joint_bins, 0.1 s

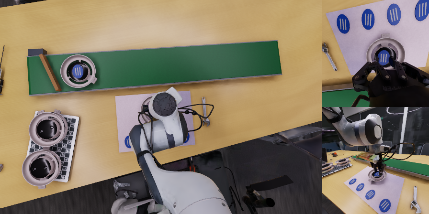R joints 34 8 -21 -137 3 144 19, 488 103 47, -2 -2 -100, 16 99 -2, 44. Camera 459 171 893, 5 -10 -99, -8 -99 9

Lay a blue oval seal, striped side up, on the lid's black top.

128 128 128 128 128 128 128 13
